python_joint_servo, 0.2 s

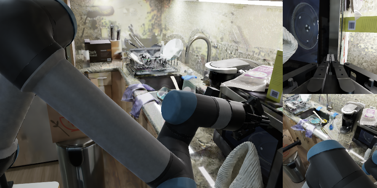R joints -190 -58 103 -204 -67 -99, 94 -779 283, 24 -92 -32, 9 -31 95, 1. Camera -424 -395 601, 91 -9 -39, -10 -99 0
arm.servo_j([-3.322, -1.020, 1.794, -3.556, -1.161, -1.729])
arm.gripper.move(0.001)

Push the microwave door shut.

arm.servo_j([-3.333, -0.997, 1.779, -3.577, -1.157, -1.717])
arm.gripper.move(0.000)
